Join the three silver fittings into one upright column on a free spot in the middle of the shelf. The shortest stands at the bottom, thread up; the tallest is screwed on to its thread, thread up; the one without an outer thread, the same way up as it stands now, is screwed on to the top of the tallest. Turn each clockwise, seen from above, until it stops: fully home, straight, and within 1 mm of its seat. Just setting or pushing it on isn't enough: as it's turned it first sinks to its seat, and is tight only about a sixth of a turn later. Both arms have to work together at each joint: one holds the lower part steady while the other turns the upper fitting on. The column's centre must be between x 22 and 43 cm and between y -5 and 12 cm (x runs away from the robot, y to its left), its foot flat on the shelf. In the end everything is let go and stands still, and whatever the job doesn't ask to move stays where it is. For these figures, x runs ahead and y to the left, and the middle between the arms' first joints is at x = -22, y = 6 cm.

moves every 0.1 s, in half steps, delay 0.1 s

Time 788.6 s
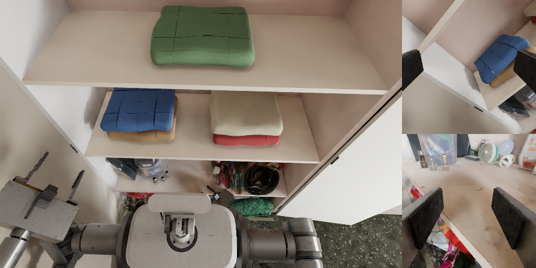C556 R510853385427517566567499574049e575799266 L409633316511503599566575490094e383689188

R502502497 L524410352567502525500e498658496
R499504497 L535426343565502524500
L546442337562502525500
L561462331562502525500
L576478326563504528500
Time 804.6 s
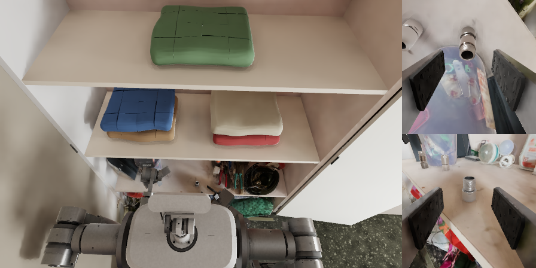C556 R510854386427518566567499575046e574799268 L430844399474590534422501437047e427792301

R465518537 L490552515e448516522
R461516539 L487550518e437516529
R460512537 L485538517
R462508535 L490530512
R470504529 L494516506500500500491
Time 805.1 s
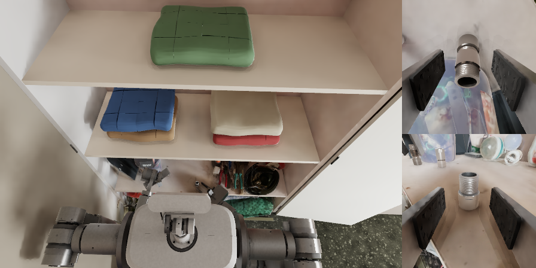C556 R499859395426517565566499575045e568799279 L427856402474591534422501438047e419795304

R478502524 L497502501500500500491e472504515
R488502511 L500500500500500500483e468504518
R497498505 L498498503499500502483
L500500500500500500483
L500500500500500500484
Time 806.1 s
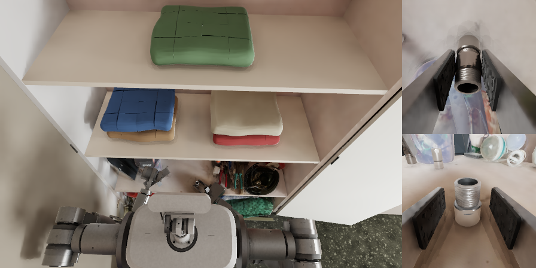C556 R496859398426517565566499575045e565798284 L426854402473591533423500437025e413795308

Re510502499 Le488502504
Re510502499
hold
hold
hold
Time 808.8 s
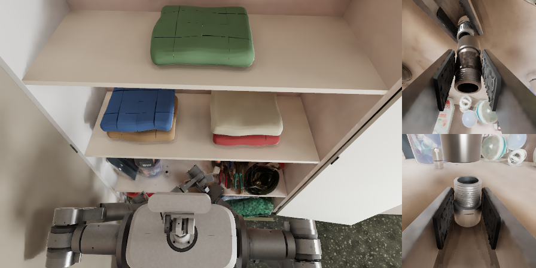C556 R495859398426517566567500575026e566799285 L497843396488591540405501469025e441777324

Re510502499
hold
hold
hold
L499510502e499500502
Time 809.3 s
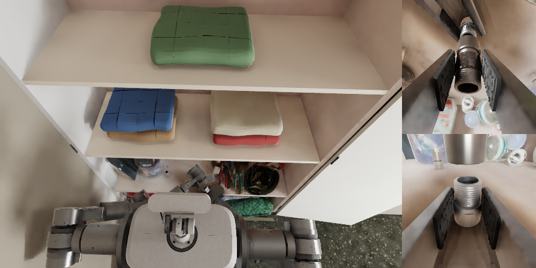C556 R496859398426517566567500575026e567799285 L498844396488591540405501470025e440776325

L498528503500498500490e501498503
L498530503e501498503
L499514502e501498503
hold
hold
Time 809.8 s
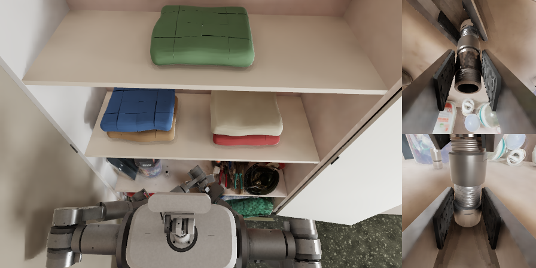C556 R496859399427517566567500574026e567799285 L498847397487591541405501469025e440776326

hold
hold
L500500500500500500533
L499502502500500500533
L499502502500500500516
L500500500
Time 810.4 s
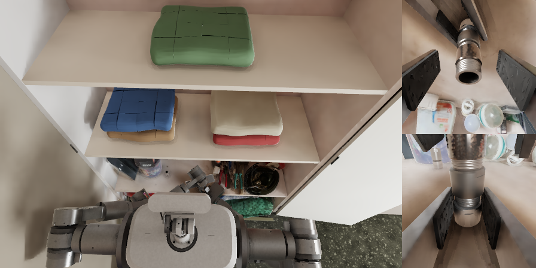C556 R496859399427517566567500574026e567799285 L497848398487590541405501469057e440776326

hold
hold
L501500498493488493500
L501498498485476486500
L498498499478466482500
L502496501473460479500e500474545
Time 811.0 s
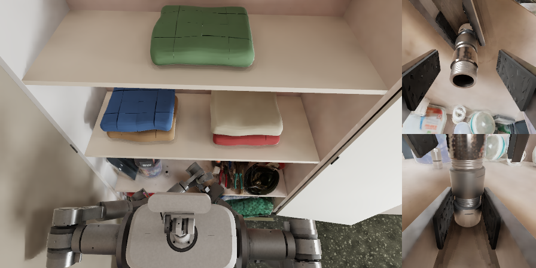C556 R496859399427517566567500574026e567799285 L497848397490595529412505453057e441774329

L502494501474460481500
L502492501475460484500
L502494501478466486500
L502494501483472489500
L500498500487480494500e488480535
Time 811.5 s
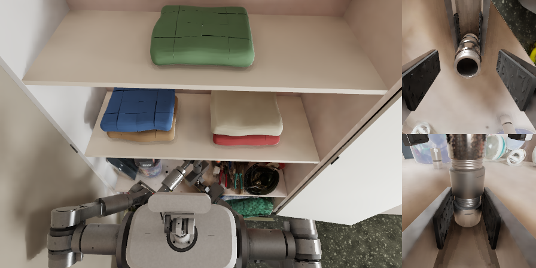C556 R496859399427517566567500574026e567799285 L497847397499600505434503425057e442767339

L500498500490488496500e483482534
L497496505497494498500
hold
hold
hold
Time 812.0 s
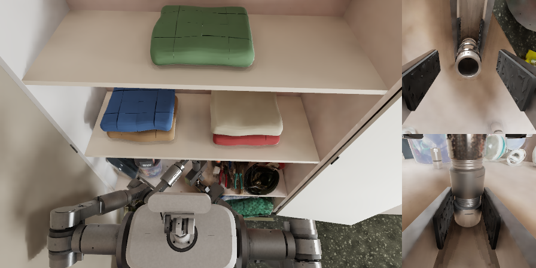C556 R496859399427517566567500574026e567799285 L498847397501600501439501421057e441765343

hold
L504512498500500500491
L505522496500500500491
L501512498500500500483
L500502500500500500483e495494508
L502500501500500500483e495494508
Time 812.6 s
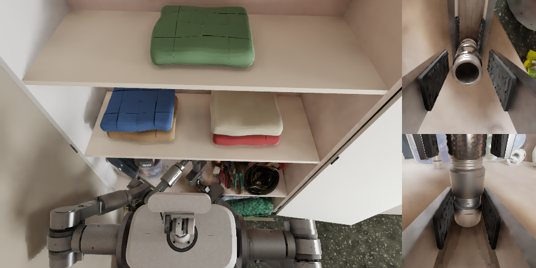C556 R496859399427517566567500574026e567799285 L498849396501600500439500421034e441765343

L501500503500500500483
L499500502500500500483
L500500500500500500484
L500500500500500500491
L500500500500502500491e500498500
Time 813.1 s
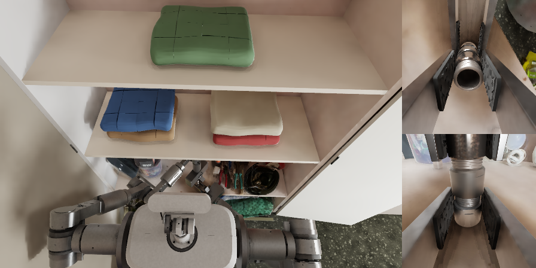C556 R496859399427517566567500574026e567799285 L498849396501600500439501421025e440764344

L500500500500506500491e502498501
L500500500500512500490e500498500
L500500500500520500490e502498501
L500500500500524500490e502498501
L500500500500528500490e502500501
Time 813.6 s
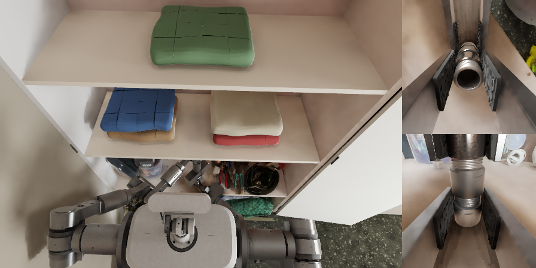C556 R496859399427517566567500574026e567799285 L498849396501600500428501430025e440764344

L500500500500534500490e501500498
L500500500500538500490e503500499
L500502500500540500490e500500500
L500502500500542500490e500498500
L500500500500546500490e501500498
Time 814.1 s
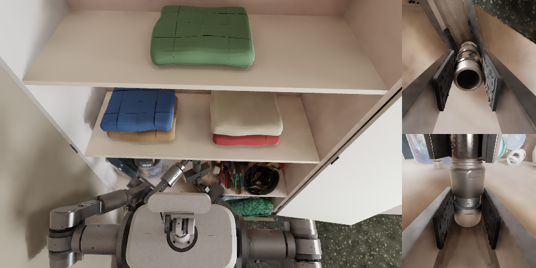C556 R496859399427517566567500574026e567799285 L498849396500600500407501462025e441764344

L500500500500546500490e501500498
L500500500500548500490e500500500
L502500501500550500490e500500500
L500500500500550500490e501500498
L500500500500546500490e501502498
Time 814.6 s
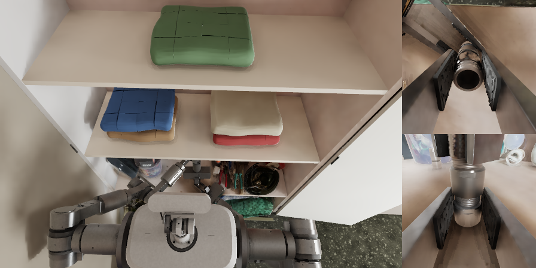C556 R496859399427517566567500574026e567799285 L498849397500600501400500509025e441764344

L500502500500548500490e501500498
L500500500500546500490e500502500
L500500500500546500490e500502500
L500500500500544500490e501502498
L500500500500540500490e499502497
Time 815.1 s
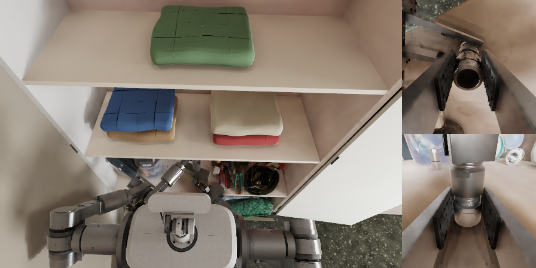C556 R496859399427517566567502574026e567799285 L498849397501600501412500547025e441764343

L500500500500538500490e498502499
L500500500500536500490e498502499
L499502502500532500490e498502499
L498502499500524500490e498502499
L500500500500518500490e498502499
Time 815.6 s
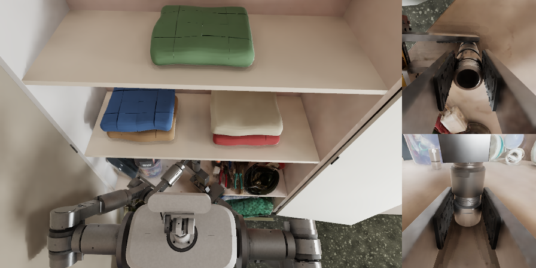C556 R496859399427517566567501574026e567799285 L498849398501600501428500569025e441764343

L500500500500512500490e500500500
L500500500500508500490e498502499
hold
hold
hold
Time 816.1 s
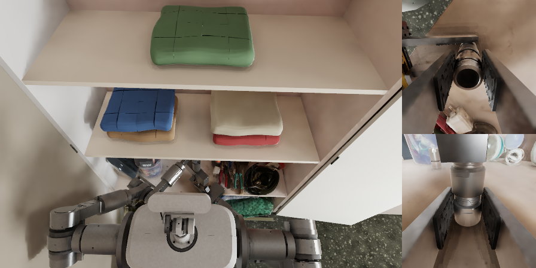C556 R496859399427517566567501574026e567799285 L498849397501600501431500572025e441764343

hold
L500500500500504500537
L500500500500502500537
L501500498500496500520
hold
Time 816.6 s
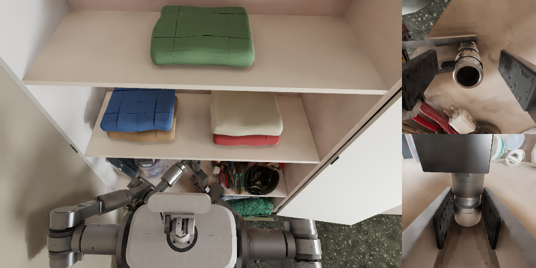C556 R496859399427517566567500574026e567799285 L498849397501600501433500574061e440765342

hold
hold
L481494493506492499500
L462488485509486496500
L447494476510480495500
L439492476513476494500e417570462
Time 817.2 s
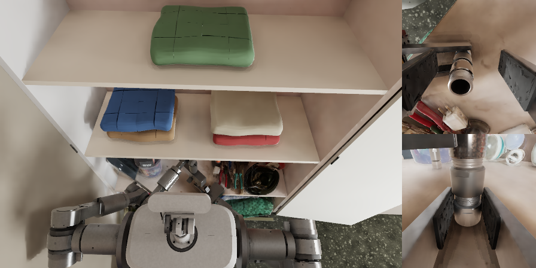C556 R496859399427517566567500574026e567799285 L491847395503600508426497567061e434773337

L449494480510478495500e427548478
L461494487509482496500
L483494494506490499500
L496502495
hold
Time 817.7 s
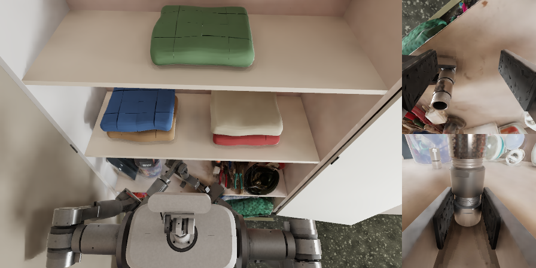C556 R496859399427517566567500574026e567799285 L483845392505599515417496556061e423784329

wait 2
L501496510503492495500e506506487
L497490538514468485500e514520452
L466486566527442477500e522534412
L405490575533426481500e526538384
L341500558531420491500e526530379
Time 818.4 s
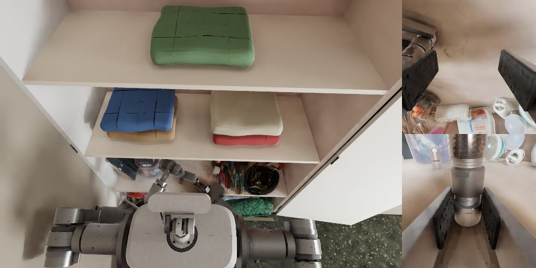C556 R496859399427517566567500574026e567799285 L473842406508593536402501519061e426788317

L320506527524432499500e522520393
L367510501514456504500e513510430
L448508493505484503500e505504473
L493504496
hold
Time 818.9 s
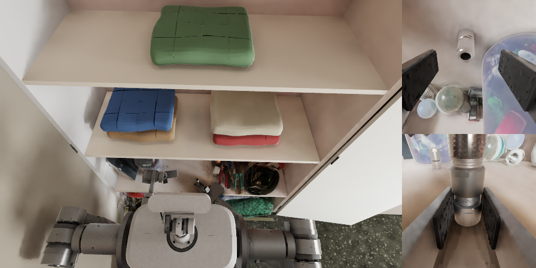C556 R496859399427517566567500574026e567799285 L446844409492588547401500484061e429792299

hold
hold
R501500498500500500517 L501522513500500500491
R501500498500500500517 L502544523500500500491
R500500500500500500505 L501548524500500500492e454512532
L498546525500500500494e445512539
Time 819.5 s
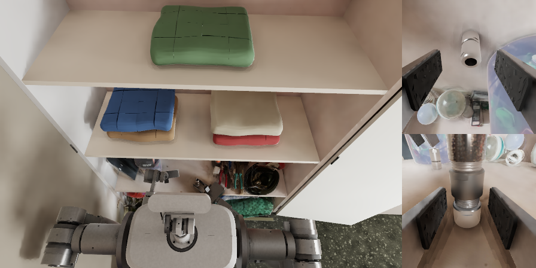C556 R496859399427517566567500574042e567799284 L447851412493588547401501484050e427792302

R500478500 L493534522
R500458500 L495526516
R499458497 L497514508500500500491e472504518
R501464498 L499502502500500500491e468506518
R501482498 L499500502500500500483
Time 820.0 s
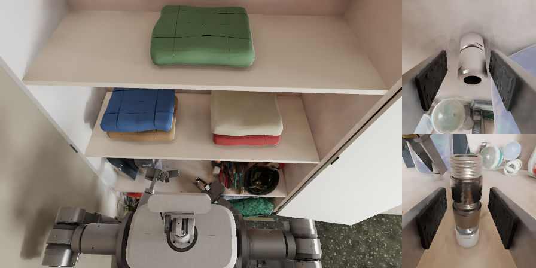C556 R496850399427516566567500574042e569799280 L447857416493588547401500485040e419794308

L500502500500500500483
L500500500500500500483
L500500500500500500483e477502514
L500496500500500500484e472502515
L496490502500500500491
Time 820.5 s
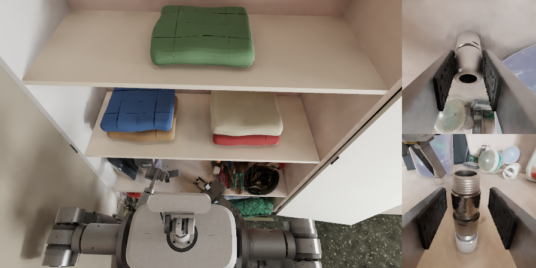C556 R496849399427516566567500574042e569800279 L446857415493588547401500485026e416794310

L498486499500498500491
L501480498500500500491
L500488500e484500511
Le484500511
hold
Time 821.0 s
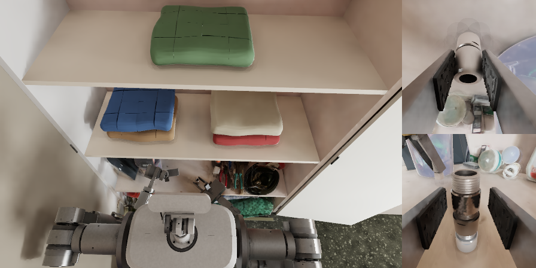C556 R496849399427516566567500574042e569800279 L447853416493588547401501485026e414794311

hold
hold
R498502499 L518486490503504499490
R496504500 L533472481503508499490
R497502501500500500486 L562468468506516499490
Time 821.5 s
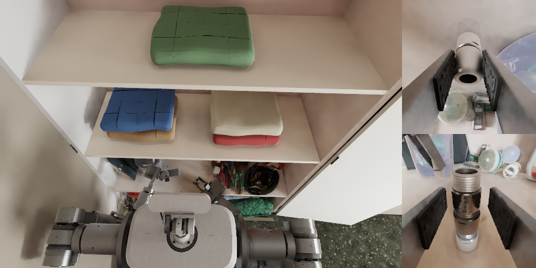C556 R496850399427517566567500574042e569800279 L450850414495587549401501487026e414794310

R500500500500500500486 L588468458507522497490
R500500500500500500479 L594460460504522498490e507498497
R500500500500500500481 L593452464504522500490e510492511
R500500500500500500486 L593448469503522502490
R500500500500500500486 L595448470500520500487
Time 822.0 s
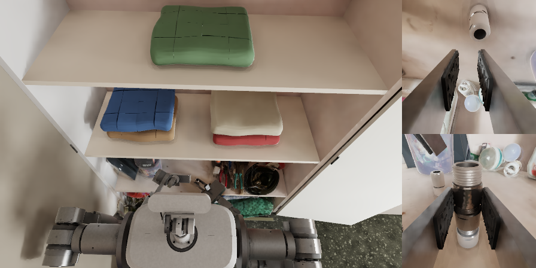C556 R496850399427517566567500574026e569800279 L474839403506585552400501509016e418793309

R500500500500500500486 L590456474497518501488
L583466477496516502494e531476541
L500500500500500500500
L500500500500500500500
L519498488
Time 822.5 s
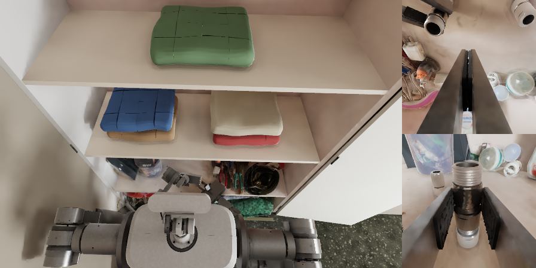C556 R496850399427517566567500574026e569800279 L487833399509586549401501517000e423790313

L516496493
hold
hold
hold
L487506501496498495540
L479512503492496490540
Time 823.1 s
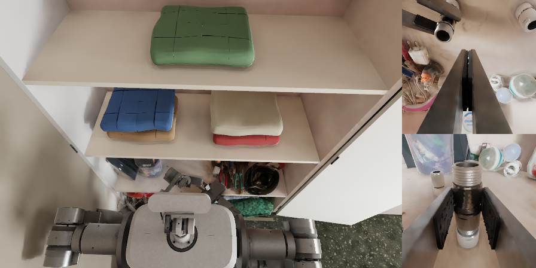C556 R496850399427517566567500574026e569800279 L489832399512587548402504518017e423790314

L476512504489494491531
L478512505489494491509e464502527
L489506503494498494500e468502525
L495500504
hold
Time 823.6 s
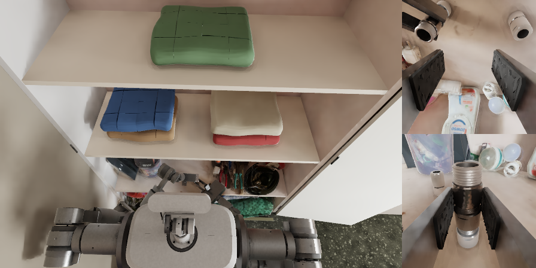C556 R496850399427517566567500574026e569800279 L484834401516589543402511514048e419791316

hold
hold
L499500502503498499500e512502481
L487504509506494499500e542506441
L459516509508488503500e570504400
L421536498505482510500e584494378
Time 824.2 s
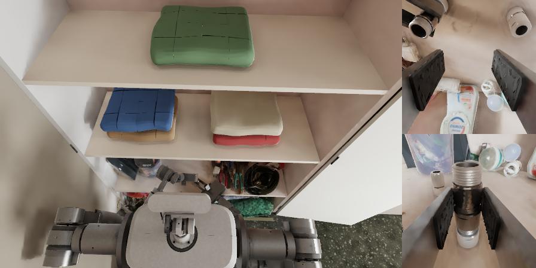C556 R496850399427517566567500574026e569800279 L480835403513587548401509511048e425791308

L399552477499482516500e576484390
L421544472496488514500e550486428
L466522483497494505500e521492471
L492504495
L496500500
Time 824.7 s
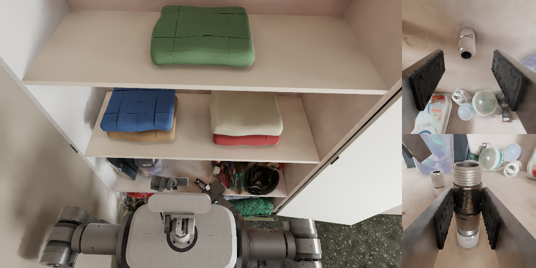C556 R496850399427517566567500574026e569800279 L465843399502588548400501502048e436789290

L496502500
L496502500
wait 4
L502524508
L505548518
L505552522e454518540
L503550525e443520549
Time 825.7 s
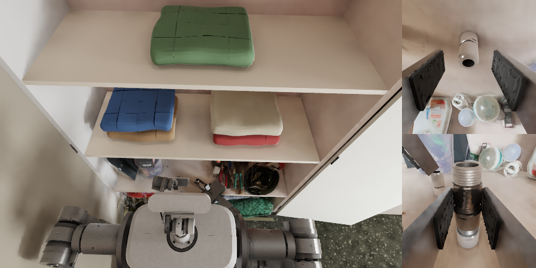C556 R496850399427517566567500574026e569800279 L466851402502588547400502501048e434790293

L497538524
L498528518
L499514509500500500491e465508530
L499502502500500500491e457510527
L496500502501502503483
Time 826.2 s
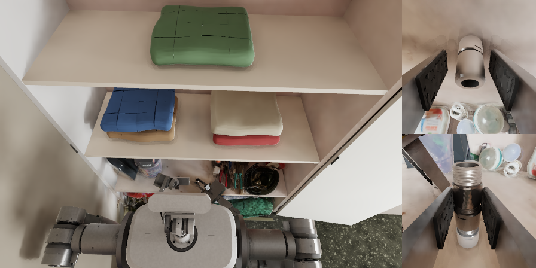C556 R496850399427517566567500574026e569800279 L466857405502588548400501501040e425793301

L500500500499500502483
L500500500500500500483e477504518
L500500500500500500483e467506522
L497496501500500500491
L500490500500500500491
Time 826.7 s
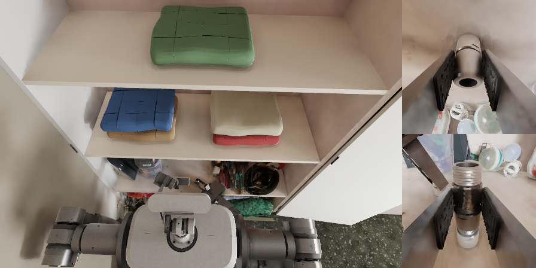C556 R496850399427517566567500574026e569800279 L466857406502588548400501502025e420794304

L501486498500500500491
L501482498e472502525
L501488498e472502525
L497496501
hold
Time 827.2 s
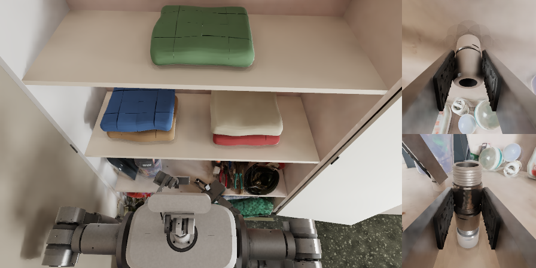C556 R496850399427517566567500574026e569800279 L467854405502588548400501502025e419794306

hold
hold
L520482494500504500490
L540460489500506500490
L563438483502510501490
L582424478503514499490e522484528
